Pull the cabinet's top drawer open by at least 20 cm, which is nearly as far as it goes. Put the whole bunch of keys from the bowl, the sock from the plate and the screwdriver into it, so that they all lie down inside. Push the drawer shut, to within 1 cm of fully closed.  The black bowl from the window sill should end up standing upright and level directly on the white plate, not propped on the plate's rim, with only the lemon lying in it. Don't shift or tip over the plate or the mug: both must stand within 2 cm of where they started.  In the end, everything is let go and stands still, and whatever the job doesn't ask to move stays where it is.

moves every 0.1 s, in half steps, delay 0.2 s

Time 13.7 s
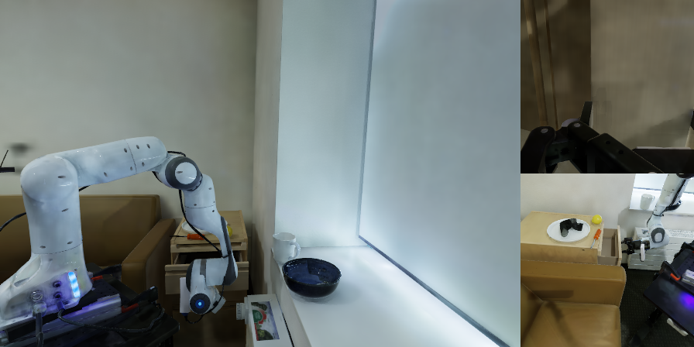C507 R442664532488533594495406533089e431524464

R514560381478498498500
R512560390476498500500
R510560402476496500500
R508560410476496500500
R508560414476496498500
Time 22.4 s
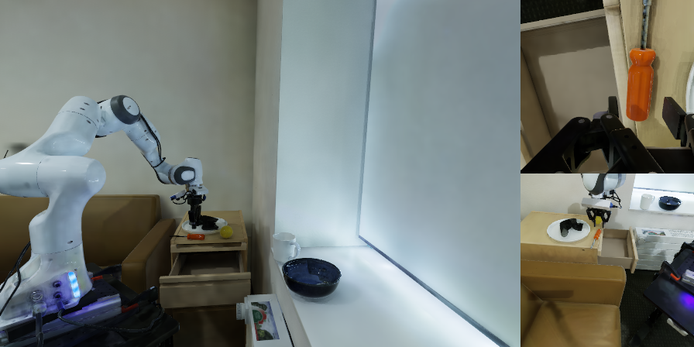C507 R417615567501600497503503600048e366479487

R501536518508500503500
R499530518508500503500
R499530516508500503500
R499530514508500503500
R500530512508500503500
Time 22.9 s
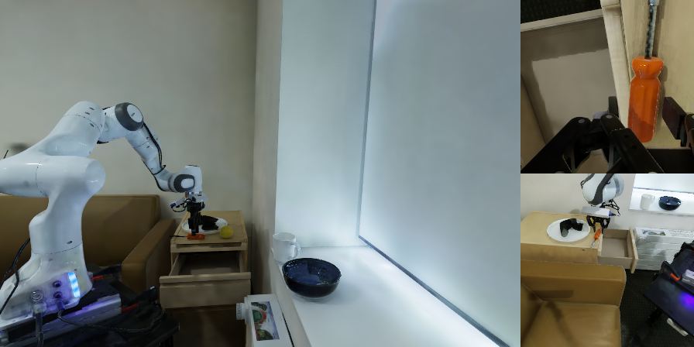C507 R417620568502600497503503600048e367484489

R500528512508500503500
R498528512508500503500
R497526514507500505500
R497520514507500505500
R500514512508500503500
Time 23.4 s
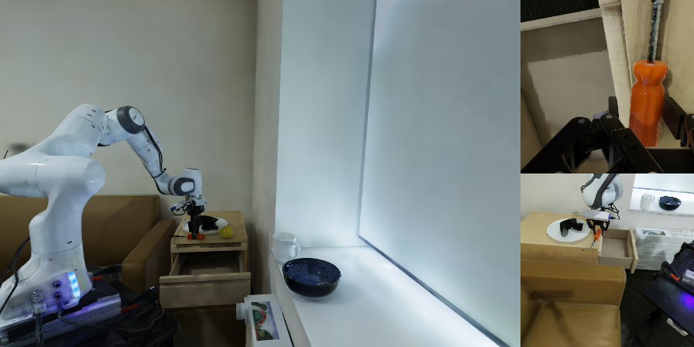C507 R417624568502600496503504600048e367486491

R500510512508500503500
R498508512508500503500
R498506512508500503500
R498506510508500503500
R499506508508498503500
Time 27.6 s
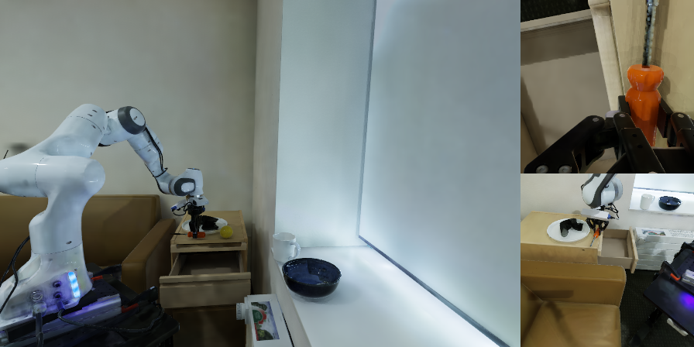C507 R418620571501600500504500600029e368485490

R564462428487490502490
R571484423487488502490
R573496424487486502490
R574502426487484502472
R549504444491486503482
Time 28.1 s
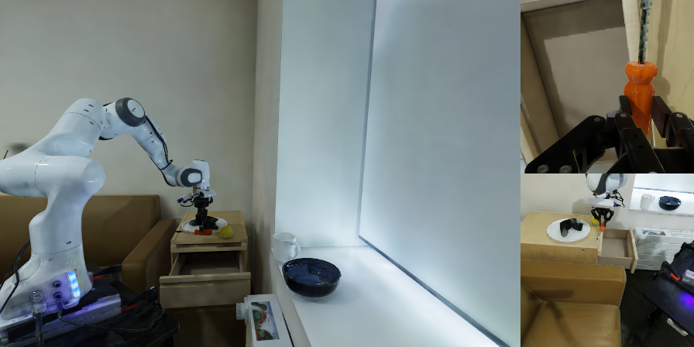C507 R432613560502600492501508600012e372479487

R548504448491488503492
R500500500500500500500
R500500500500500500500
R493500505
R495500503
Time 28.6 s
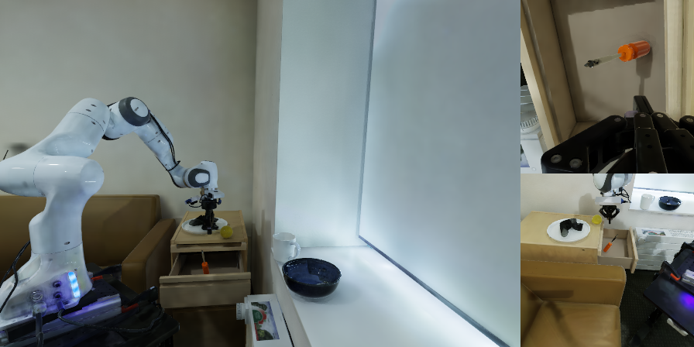C507 R438613555502599489500511599000e375479486

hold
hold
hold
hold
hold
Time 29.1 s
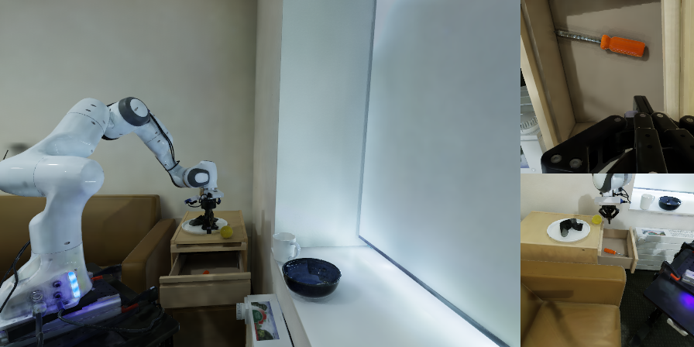C507 R438613555502599489500511599000e375479486

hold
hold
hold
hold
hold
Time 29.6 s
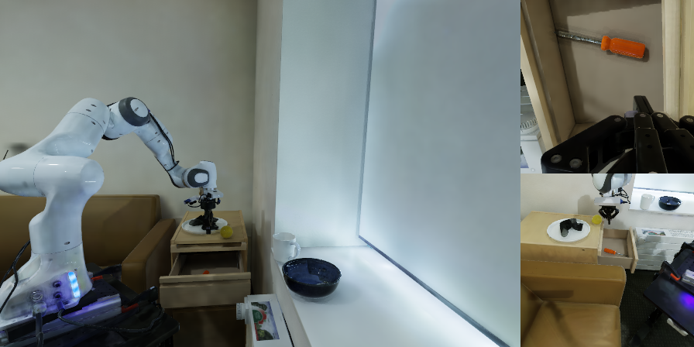C507 R437613555502599489499511599000e375479486

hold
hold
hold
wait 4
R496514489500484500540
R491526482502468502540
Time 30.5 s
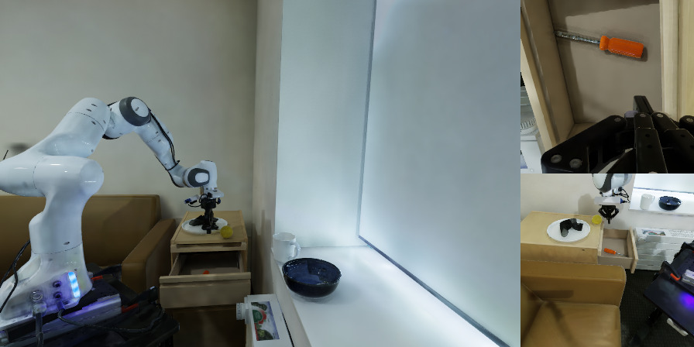C507 R437613555501599489499511599000e376479486

R484536475502454502540
R481540468503448505540
R482538466503444505533
R482534466503444507524
R484532467503444507514
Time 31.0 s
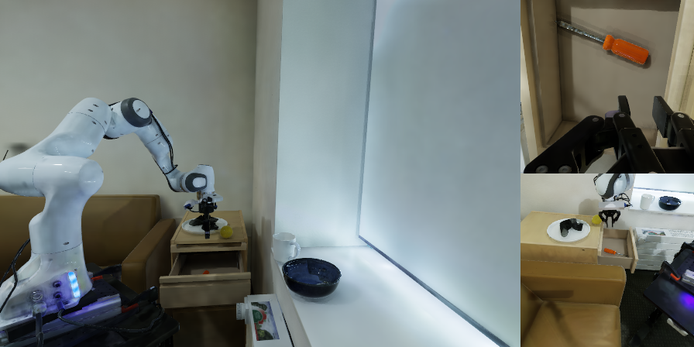C507 R435620552504600491472509596043e377479486

R483530469503444507505
R485530471503442507500
R487532471503442505500
R489534474503442505500
R491536474503444505500
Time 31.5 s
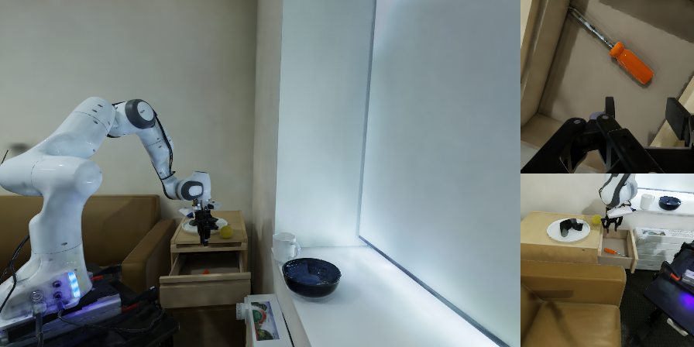C507 R432627549503600494443507582053e381479485

R492540474501444504500
R496542477501444504500
R500548480501444504500
R501552482501444504500
R505556485501446504500
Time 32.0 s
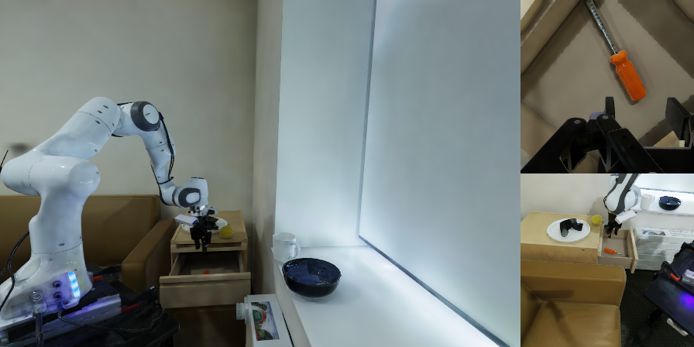C507 R429633546502600498416503555053e387481484

R506554487502452502500
R508550489500460502500
R508538491500472502500
R509534496500478500500
R511532498500478500500
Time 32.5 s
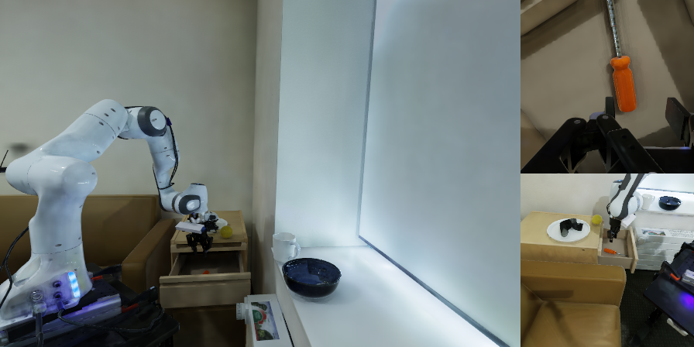C507 R428639544500600499406501533053e391483484

R511534498500478500500
R513538498500476502500
R513540498500476502500
R515536497500482502500
R515530497498490500500
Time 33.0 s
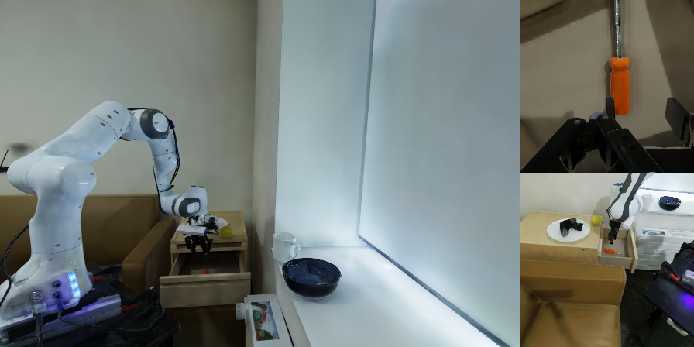C507 R428642545500600500402500521053e394485484

R515524497498494500500
R513520496
R511520496
R511520494
R511518494
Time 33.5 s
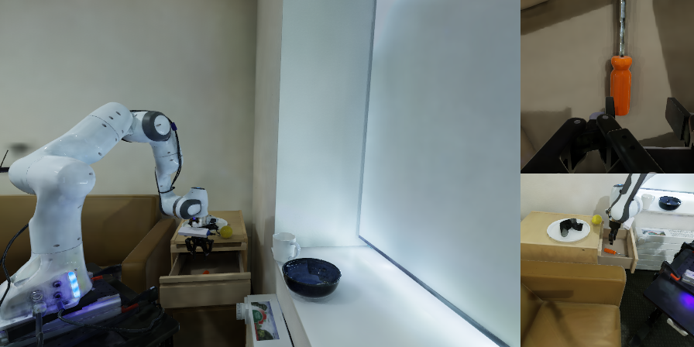C507 R428643545499600500401499517053e395487484

R511514496
R509508497
R504502499
hold
R498496500
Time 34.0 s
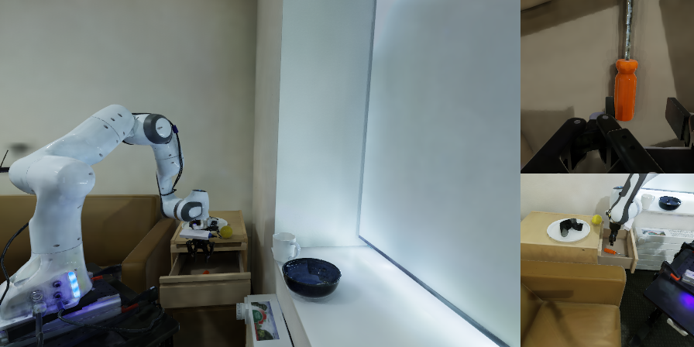C507 R430646545500600500401500516053e396489485

R498496500
R496496497
R496496497
R496496497
R496496497
R496496497
R496496497
R496496497
R496496497
R498496498
R499496496
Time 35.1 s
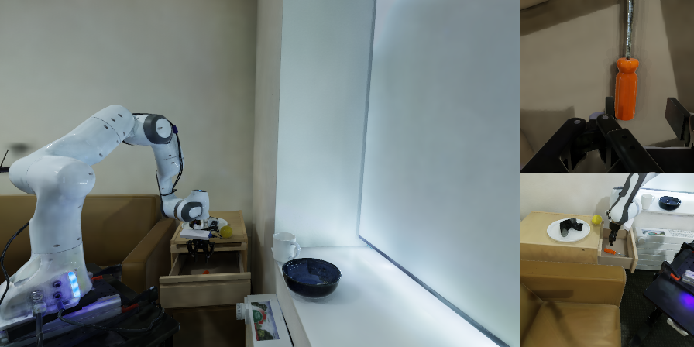C507 R430646545500600500401500516053e396489485

R499496496
R499496496
R499498496
hold
R502524502500498500500
R505548507500496500500
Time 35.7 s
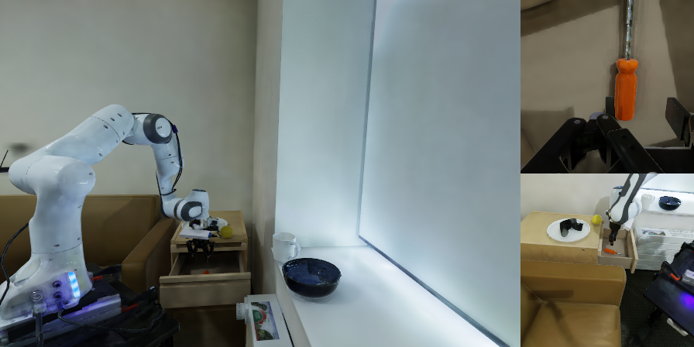C507 R429645544500600499401500516053e396489485

R506572511500494500500
R509592516500492500500
R510600522502494498500
R512596525
R513586527
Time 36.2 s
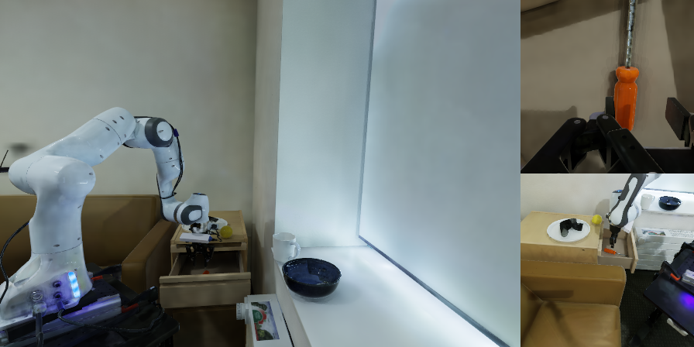C507 R429653543499600497401499513053e396494487

R513566527
R511556526506500499500
R512548525506500499500
R510546522506500499500
R509546520
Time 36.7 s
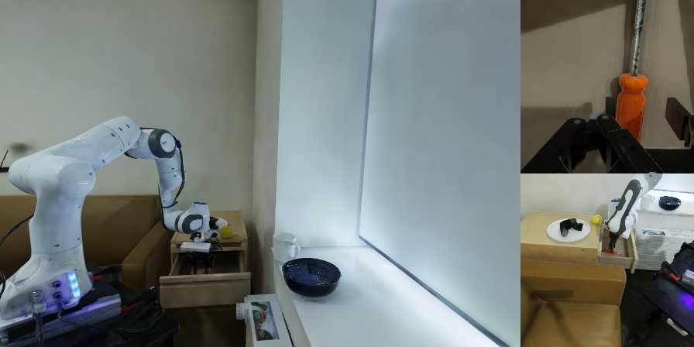C507 R429662544499600497401500512053e397503490

R509546518
R509546518506500499500
R509544518506500499500
R509540518506500499500
R507534518506500499500
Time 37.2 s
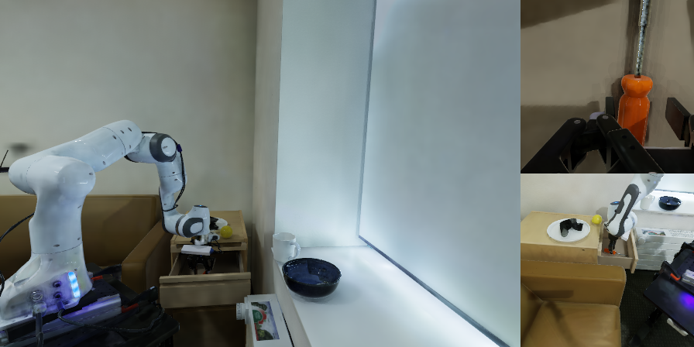C507 R430666544499600496401500512053e397506490

R507528518506500499500
R507524518506500499500
R507524516506500499500
R507524516506500499500
R506522511
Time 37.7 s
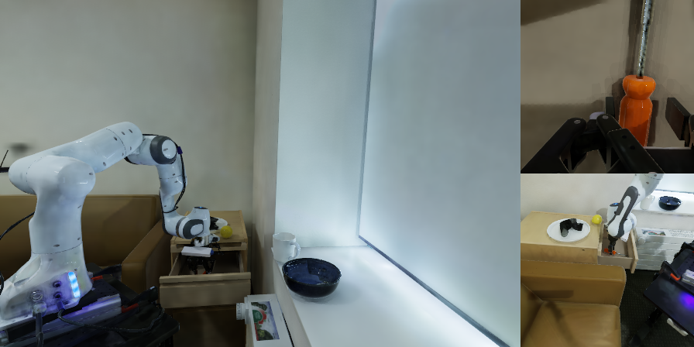C507 R430667545499600497401500512053e398508491

R505518507
R503510505
R501502504
R497496504
R496494501
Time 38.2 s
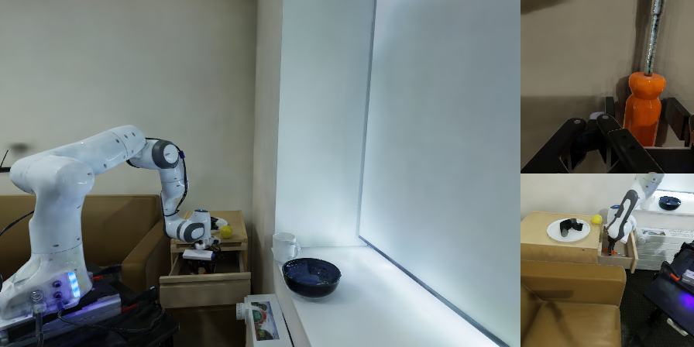C507 R431671546500600499401500511053e400511490

R496494497
R499494496
R499494496
R499494496
R499496496
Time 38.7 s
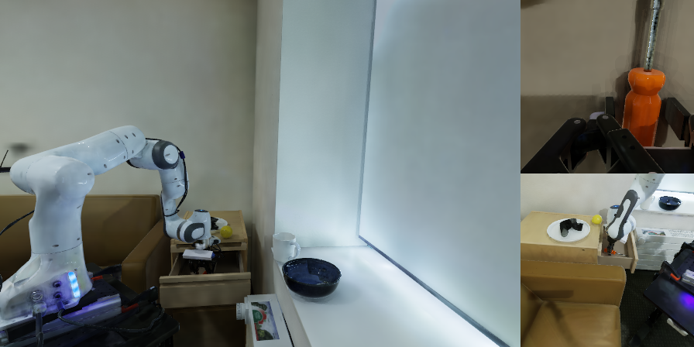C507 R431671547500600500401500512053e400511490

R499496496
R499496496
R499496496
R499496496
R499496496
R499496496
R499496496
R501498496
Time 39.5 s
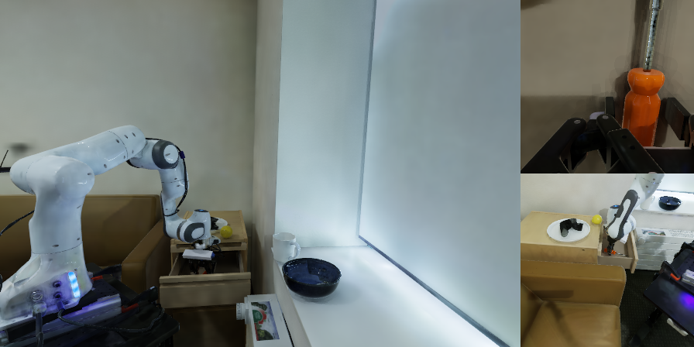C507 R431670547500600500401500512053e400511490

hold
hold
hold
hold
hold
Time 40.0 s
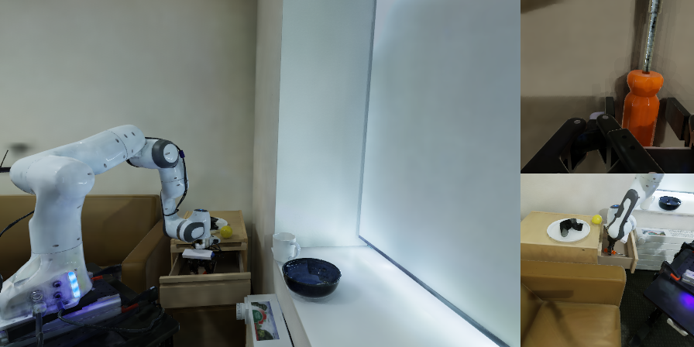C507 R431670546500600499401500512053e399511490

hold
R500500500500500500460
R500500500500500500460
R500500500500500500460
R500500500500500500460
R500500500500500500469
R500500500500500500470
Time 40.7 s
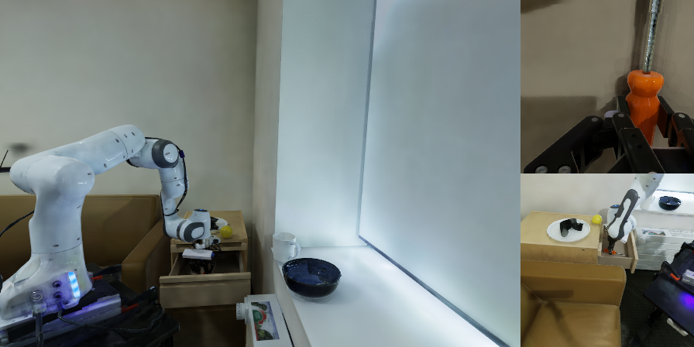C507 R431670546500600499401500512029e399510490

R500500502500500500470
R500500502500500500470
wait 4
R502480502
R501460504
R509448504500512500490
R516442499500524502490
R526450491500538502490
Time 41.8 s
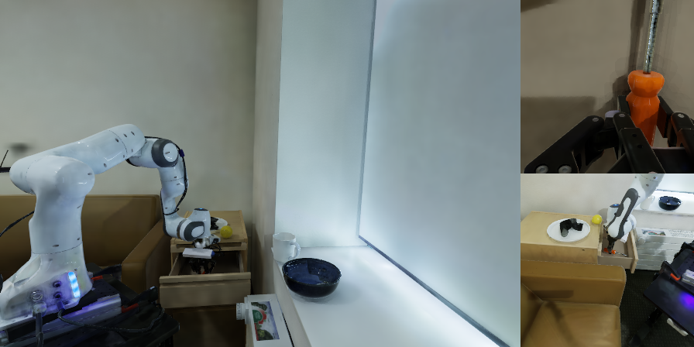C507 R431667547500600500401500513029e399509490

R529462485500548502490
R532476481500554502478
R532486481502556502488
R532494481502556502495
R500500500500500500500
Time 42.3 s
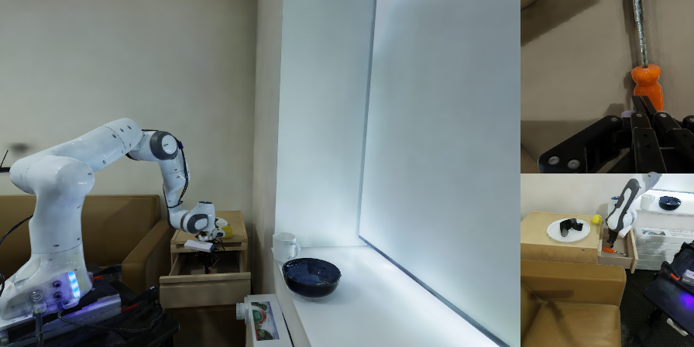C507 R439660546500600499410501543000e399503489

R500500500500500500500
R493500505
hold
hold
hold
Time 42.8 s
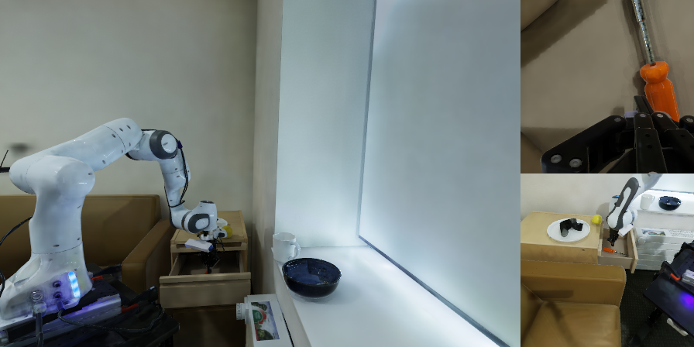C507 R439659545501600499411501546000e399503489

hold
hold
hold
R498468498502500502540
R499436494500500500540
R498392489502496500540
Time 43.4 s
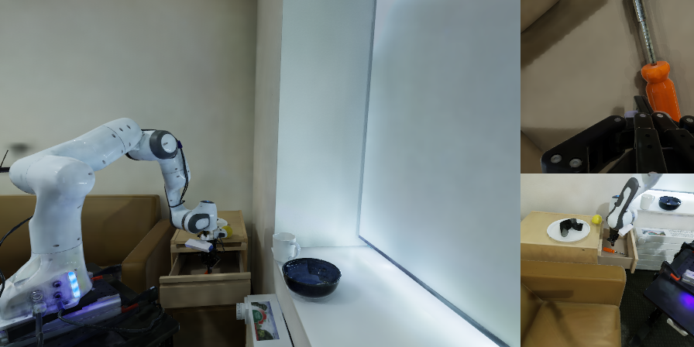C507 R440658546501600499412501547006e399499488

R497360485502492500535
R491340480502484498526
R486334475502478498516
R484334477505474497507
R481338482505472495500
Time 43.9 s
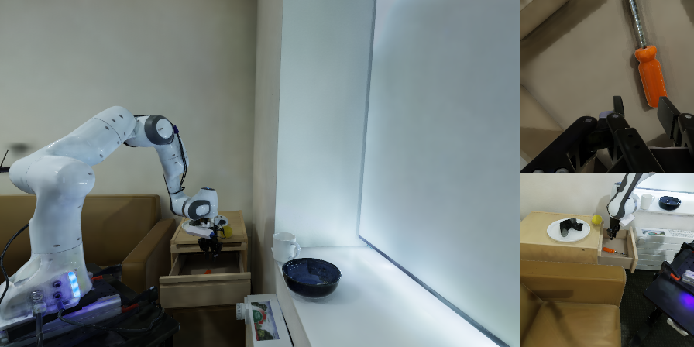C507 R440634547501600503410500543046e396484482

R480350509505470495500
R475362536505468493500
R475394558505470493500
R477424573505472493500
R481448580505474495500
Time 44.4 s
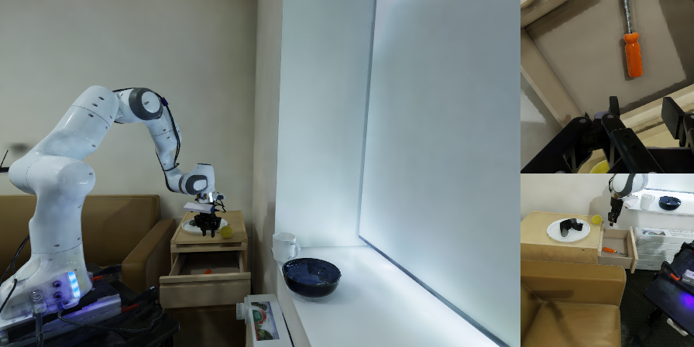C507 R437610551503600507405501531046e391469473

R495474560503480494500
R502482569503482494500
R502488578503482494500
R501488596503480494500
R501498582503484494500
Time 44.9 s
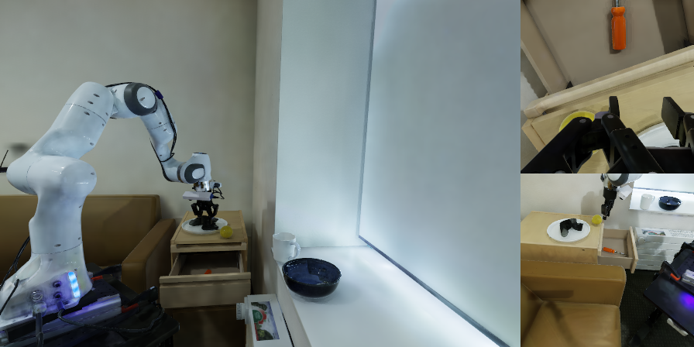C507 R433600564503599511402501521046e388467473

R502502588503484494500
R504506592503482494500
R503504604503480492500
R507506585501484494500
R504506590501484494500
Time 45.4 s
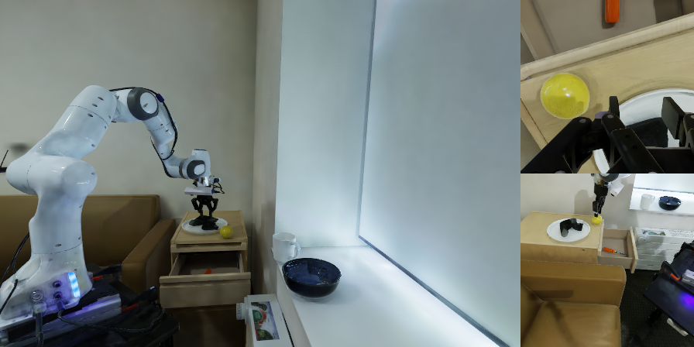C507 R430597577503599513401502513046e388471477

R503506594503484494500
R504504602503482492500
R507506587503484492500
R508508579503486492500
R509510571503488494500
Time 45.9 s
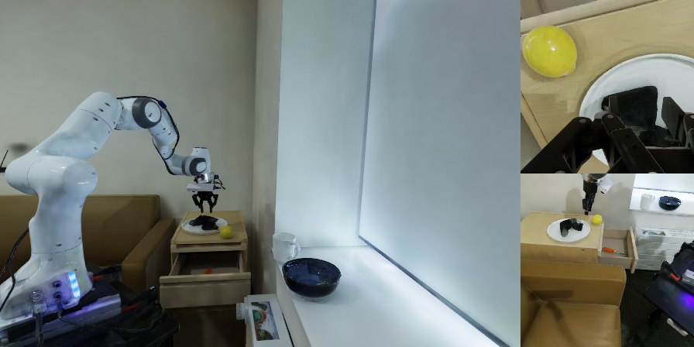C507 R428595591504599515400503507046e388477481

R511510565503488494500
R512510559501488494500
R511512551501490494500
R512512545501490494500
R511514541501492494500
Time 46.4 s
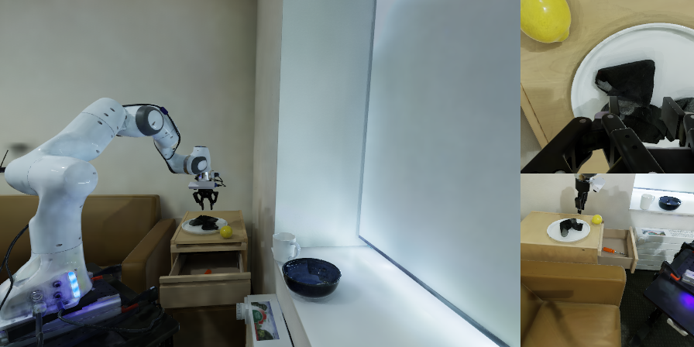C507 R427594599504599516400503503046e388482485

R511512539501492494500
R512512537501492494500
R512512535501492496500
R511514528501492496500
R512514523501492496500
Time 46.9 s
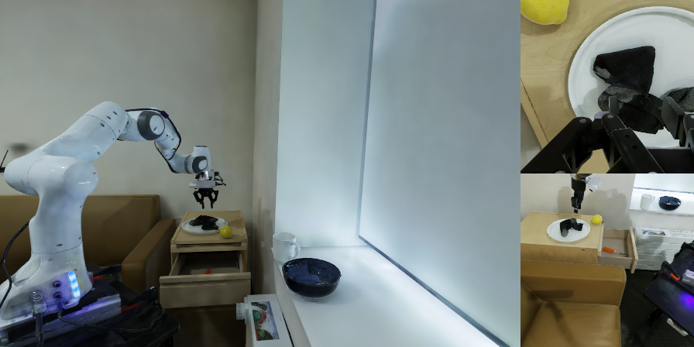C507 R426594603504598517400504502046e388485487

R513514517501494496500
R514514515501494496500
R514514513501494496500
R514514513501494496500
R512514510
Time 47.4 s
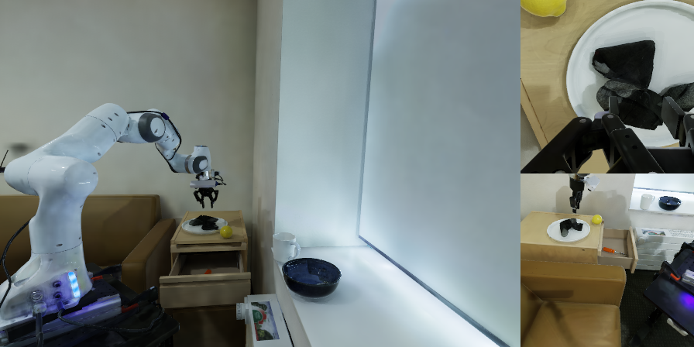C507 R426594605504598517400504500046e388488488

R511510508
R508504503
R504500503
hold
R498496500
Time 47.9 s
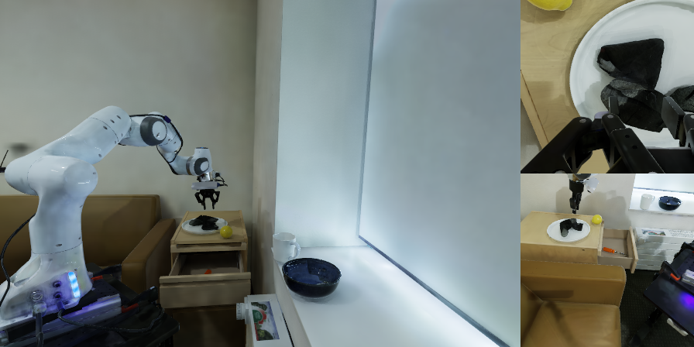C507 R428596606505598517400505498046e389490488

R496498497
R499498496
R499500496
R499500496
R499500496
R499500496
R499500496
R499500496
R499500496
R499498496
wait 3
R499524506500500500540
R498552512500500500540
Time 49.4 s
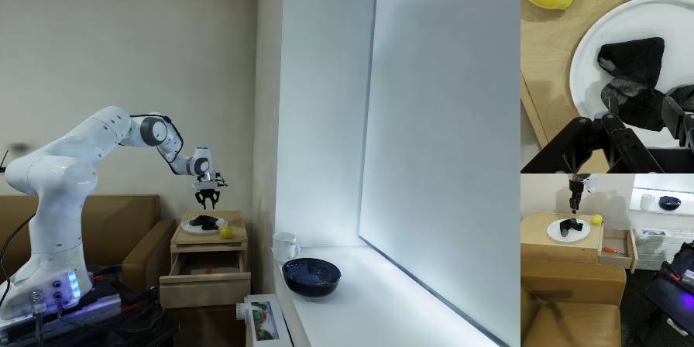C507 R428596606505598517400505498047e389491489

R496580520500500498540
R499600530502500498530
R502578535504500499521
R505574542507500497512
R507564542507502497500
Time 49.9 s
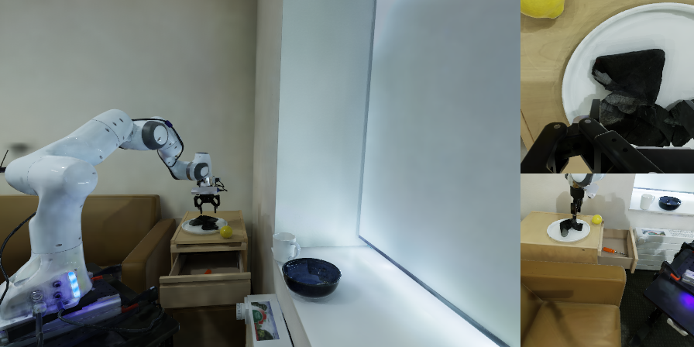C507 R427608605504599515400505497087e390496491

R507560542507502497500
R507546538507502497500
R508544536507502497500
R506540536506502499500
R506536534
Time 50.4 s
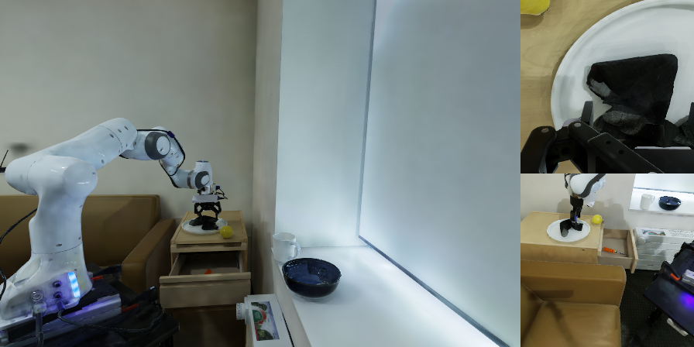C507 R427616607504599515400505497088e390504493

R506536532
R505534527
R506532525
R506530525
R506530523
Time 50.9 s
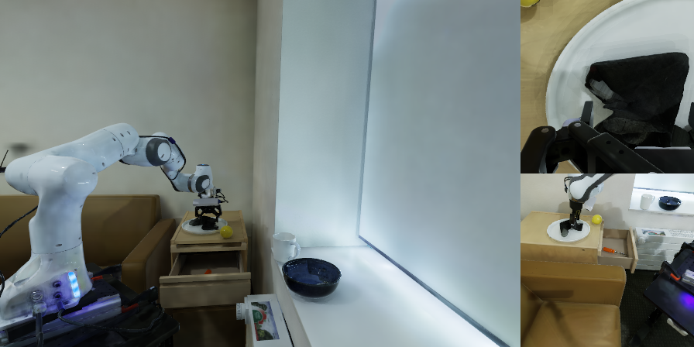C507 R427620609505599516400505497088e390509494

R504524521
R503520519
R503514519
R503512517
R503510515
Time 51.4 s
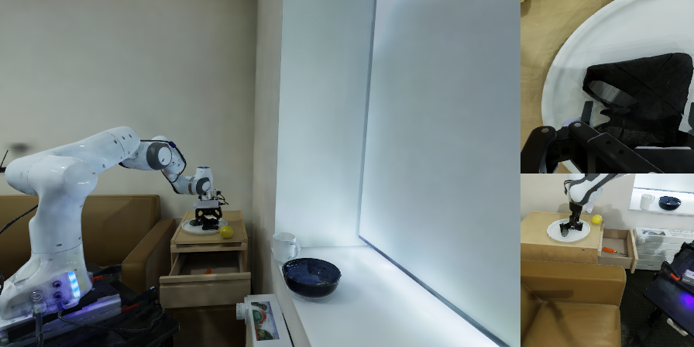C507 R428623610505598517400505497088e390513494

R501512514
R502510513
R502506511
R503502507
hold
